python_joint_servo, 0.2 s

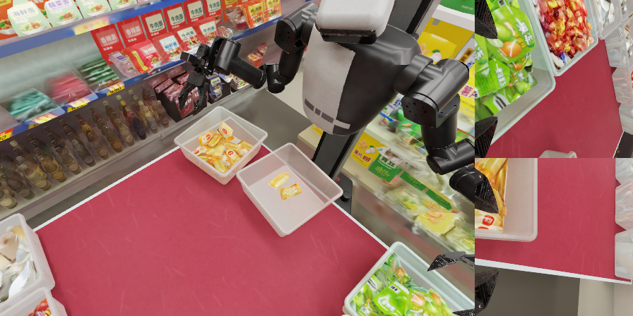R joints 5 -11 -41 -130 37 63 91, 368 -452 199, 70 24 -67, 25 -96 -9, 69. L joints 22 22 66 -110 -4 28 -94, 266 545 213, 70 -42 -58, -50 -86 1, 92. Camera 733 300 928, -40 -46 -79, -76 65 0
right.servo_j([0.087, -0.195, -0.713, -2.276, 0.652, 1.091, 1.594])
right.gripper.move(0.069)
left.servo_j([0.379, 0.378, 1.153, -1.920, -0.072, 0.482, -1.648])
left.gripper.move(0.092)

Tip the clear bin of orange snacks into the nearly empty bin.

right.servo_j([0.118, -0.287, -0.590, -2.277, 0.693, 1.297, 1.581])
right.gripper.move(0.046)
